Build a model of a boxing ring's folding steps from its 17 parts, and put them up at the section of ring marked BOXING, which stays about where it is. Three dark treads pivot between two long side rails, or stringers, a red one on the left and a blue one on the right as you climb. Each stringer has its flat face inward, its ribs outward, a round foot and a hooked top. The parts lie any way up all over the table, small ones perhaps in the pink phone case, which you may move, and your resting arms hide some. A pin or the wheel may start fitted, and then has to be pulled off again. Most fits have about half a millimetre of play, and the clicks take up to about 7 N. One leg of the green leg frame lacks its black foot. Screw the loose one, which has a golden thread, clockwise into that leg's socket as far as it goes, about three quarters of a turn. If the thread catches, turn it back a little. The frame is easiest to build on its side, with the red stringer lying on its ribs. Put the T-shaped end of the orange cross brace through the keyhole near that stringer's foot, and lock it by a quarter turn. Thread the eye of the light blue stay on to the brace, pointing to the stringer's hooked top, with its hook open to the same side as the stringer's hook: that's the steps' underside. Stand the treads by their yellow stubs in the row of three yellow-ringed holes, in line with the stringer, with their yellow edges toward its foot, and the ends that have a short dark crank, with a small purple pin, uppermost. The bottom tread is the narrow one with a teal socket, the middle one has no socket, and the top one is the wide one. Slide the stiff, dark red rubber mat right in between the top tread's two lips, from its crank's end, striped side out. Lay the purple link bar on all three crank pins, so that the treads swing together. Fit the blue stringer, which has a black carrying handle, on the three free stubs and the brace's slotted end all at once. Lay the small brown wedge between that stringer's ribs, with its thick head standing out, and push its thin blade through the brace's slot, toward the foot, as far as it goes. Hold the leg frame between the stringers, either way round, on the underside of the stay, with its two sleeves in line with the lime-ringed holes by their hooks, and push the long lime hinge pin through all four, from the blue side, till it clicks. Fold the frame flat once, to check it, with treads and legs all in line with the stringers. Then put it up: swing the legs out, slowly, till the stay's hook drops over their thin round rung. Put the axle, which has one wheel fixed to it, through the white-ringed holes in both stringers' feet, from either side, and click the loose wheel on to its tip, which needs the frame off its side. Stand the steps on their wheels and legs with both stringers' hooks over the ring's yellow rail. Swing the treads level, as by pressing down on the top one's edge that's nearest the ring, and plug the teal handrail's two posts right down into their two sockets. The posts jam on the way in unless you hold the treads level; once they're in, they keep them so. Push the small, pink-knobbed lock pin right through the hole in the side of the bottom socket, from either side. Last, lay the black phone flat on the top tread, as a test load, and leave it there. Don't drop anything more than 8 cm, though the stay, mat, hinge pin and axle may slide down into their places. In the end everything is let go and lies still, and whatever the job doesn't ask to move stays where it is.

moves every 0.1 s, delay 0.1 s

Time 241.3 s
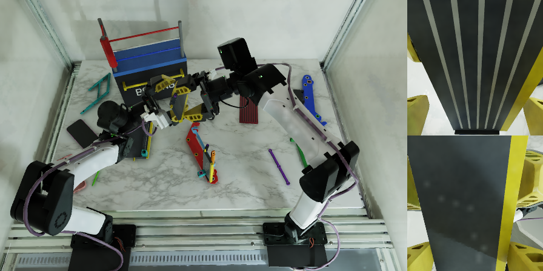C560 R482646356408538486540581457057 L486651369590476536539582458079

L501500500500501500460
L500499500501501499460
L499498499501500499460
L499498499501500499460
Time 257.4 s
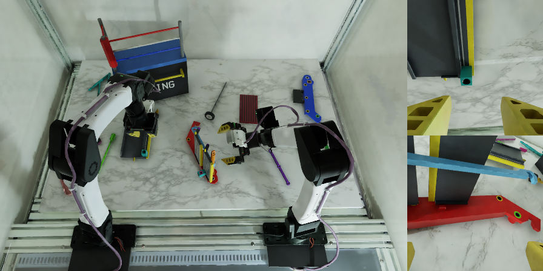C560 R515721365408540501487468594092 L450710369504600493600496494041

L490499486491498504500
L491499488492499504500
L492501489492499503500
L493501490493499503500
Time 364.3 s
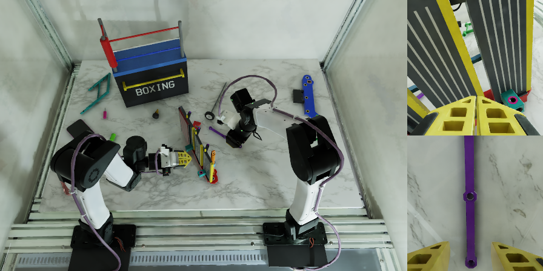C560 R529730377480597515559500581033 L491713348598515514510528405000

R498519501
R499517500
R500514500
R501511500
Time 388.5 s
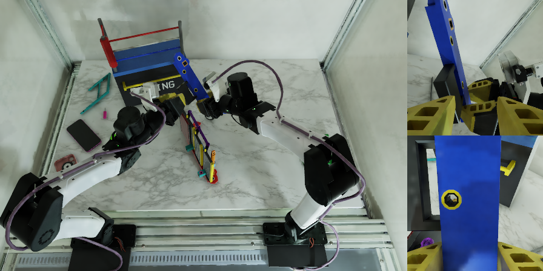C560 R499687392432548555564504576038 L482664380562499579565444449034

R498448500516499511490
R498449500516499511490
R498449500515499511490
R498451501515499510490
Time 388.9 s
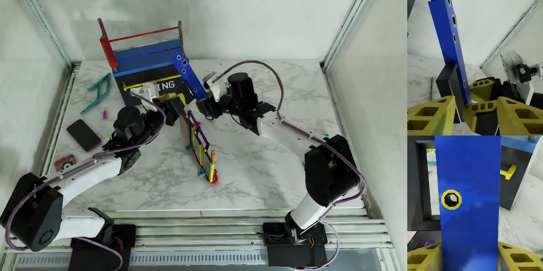C560 R498685391431546556564503577038 L482664380562499579565444449034

R498459502513499509490
R498472504510499506490
R498486504506500504490
R499496504503500502490
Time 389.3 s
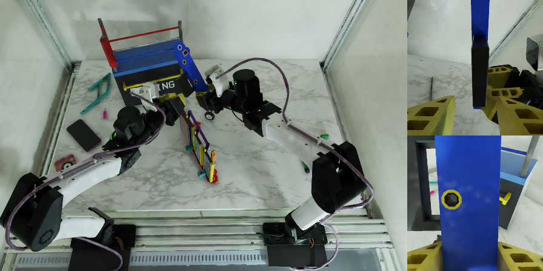C560 R498674391427535559563500578038 L482664380562499579565444449034

R500500503
R501502502
R500503501
R500503501
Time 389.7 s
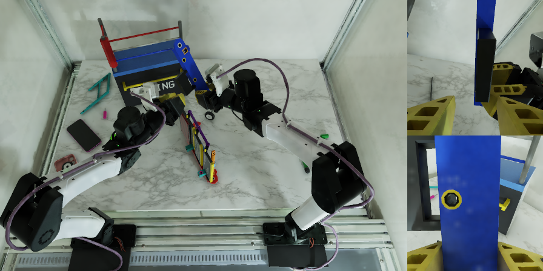C560 R497673391426531560563499578038 L482664380562499579565444449034

R500503501
R500504501
R499503501
R500503501
R500503501
R500503501
R499503500
R499503500 L507497506500498501500
R500503501 L512495511499497502500
R500503501 L512495512499497503500
R500503501 L507502513498496503500
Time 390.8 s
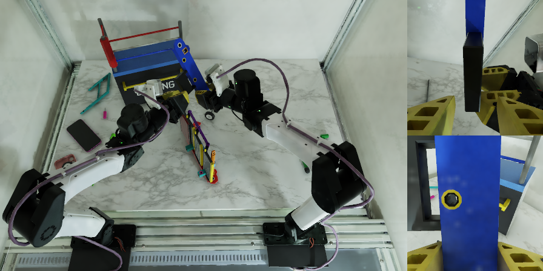C560 R497673391426531560563499578038 L486662381562498578564445447034

R499503500 L503509513497496503500
L505510513497497503500
L503509510497498502500
L502506509498498501500
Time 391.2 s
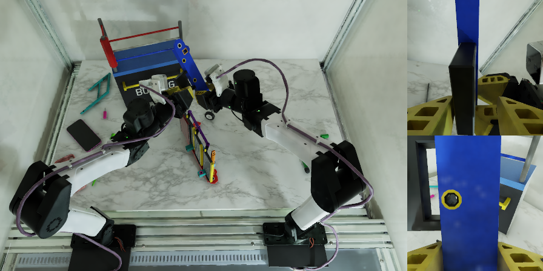C560 R497673392426532560563499578038 L488662385561499579566446448034

L502505508498498501500
L503504509
L503503509
L502504508
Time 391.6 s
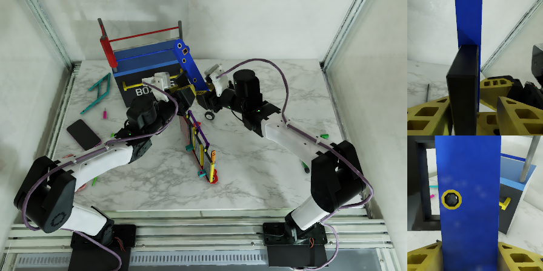C560 R497673392426532560563499578038 L490662387561499579566446449034

L500504506
L499504504
L498504502
L498504502
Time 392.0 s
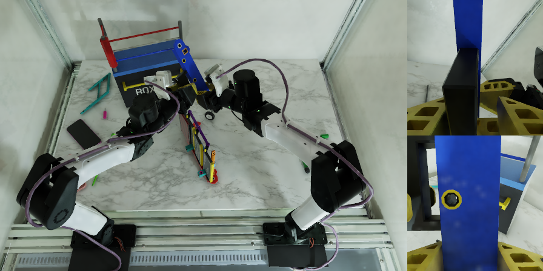C560 R497673392426532560563499578038 L491662388561500579566446449034

L498504502499498501466
L498504502499498501466
L502502499499501500486
L502502498500501501486
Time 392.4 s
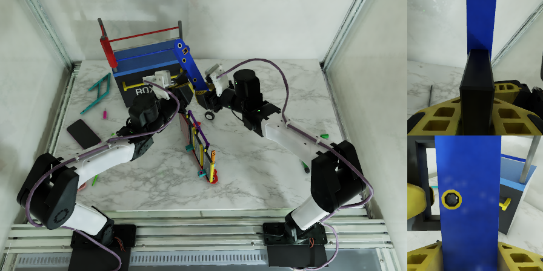C560 R497673392426531559562499578038 L490663389559500581568445451014

L502501498500501501486
L502502499
L502502499
L502502499
L501502499
L501502499
L501501499
L501501499
L501502499
L501502499
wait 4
R501500500499501499516
R501500500500501499516
R501500500500501499515
R500498500 L495497503
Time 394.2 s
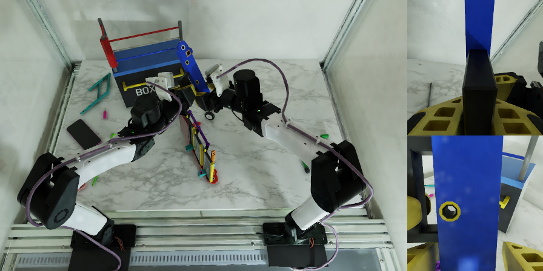C560 R498674392427533560563499577052 L492664388560502580569447450014

R499497499 L493494504500498496490
R498496499 L494494504500499496490
R509492491 L494494503500499496490
R519488483 L495494503500499497490
R528484475 L498494501501500497490
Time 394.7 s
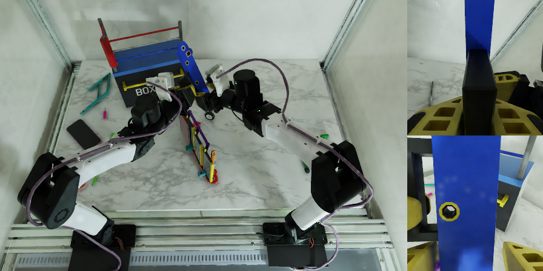C560 R498673391427533560564499577053 L491665389560503580569447451014

R533486470 L500494499
R523498478498498500500 L500494499
R511510486496497499500 L500494499
R510523479481498500540 L503490490
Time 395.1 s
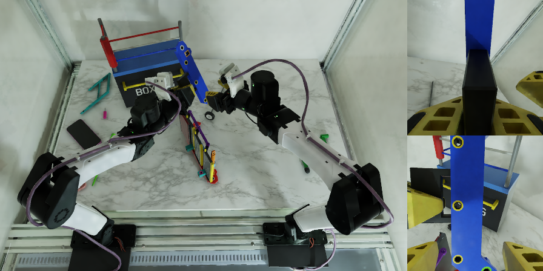C560 R507664385428528563565497576053 L491665389559503580569446451014

R517530467467500501540 L507486480
R525530456457503504521 L510482472
R527523450452505507500 L510480465
R526519448450505508500 L510480457
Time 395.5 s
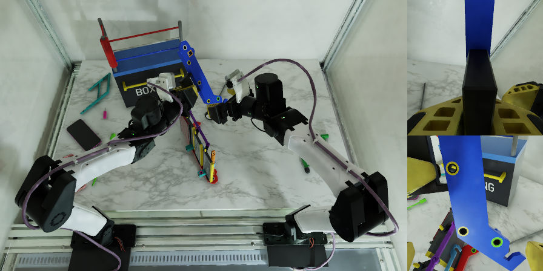C560 R512671378429544556567515573092 L494660384562499578566446447014

R524518447448505509500 L509485453498497503490
R523520446449505508500 L508490453502499510490
R521520445450505508500 L505493459507500515490
R512516457463503506500 L503494467515503521490
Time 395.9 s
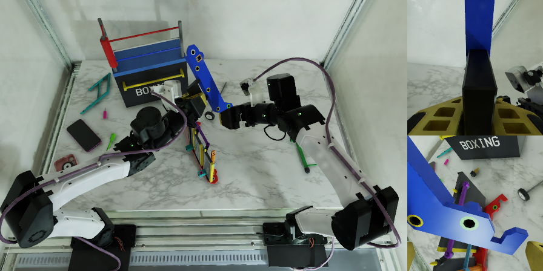C560 R521674366430560539570547553092 L500650368565495575563448442014

R505509469475501505500 L501496474520503526490
R499501480486499505500 L499500483525503530490
R498497487491499505500 L500500486528505532490
R498496491494499505500 L501500490531506532490
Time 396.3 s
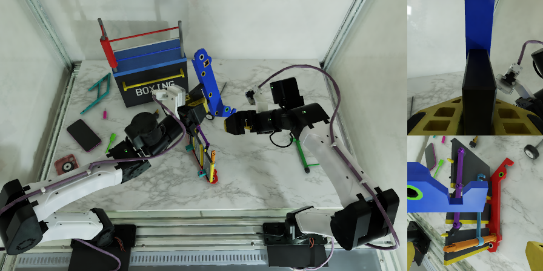C560 R523678359430566527571558539092 L501645361569492572568472432014

R499496493495499504500 L501500492532507532490
R499496495496500503500 L498500497534505531490
R499497496498500502500 L497499498535505530490
R499499498 L496500500536505529490
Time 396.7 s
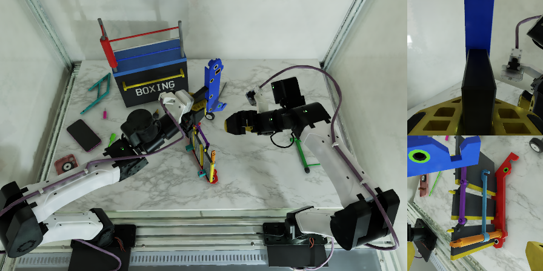C560 R523677357428565524569562537092 L501645361575492566566512426014

L496500501536506528490
L496502503537506527490
L497504503537506527490
L497508504537505526490
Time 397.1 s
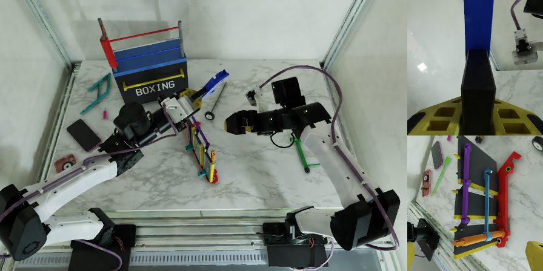C560 R523676357428565524568563537092 L498645364579492560555550434014

L496513505536505526490
L495517505535505526490
L493522505535505526490
L492529503534506526490
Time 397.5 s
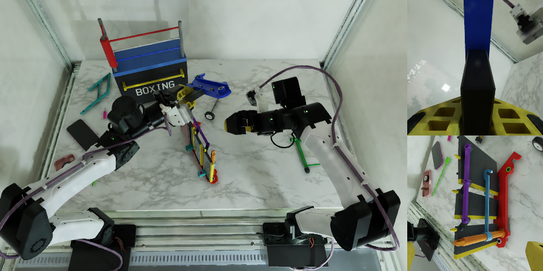C560 R523676357428565524568563537092 L494646367583491555538581455014

L491533502534507526490
L493534498529507522490
L496532495524507519490
L498530492520507516490
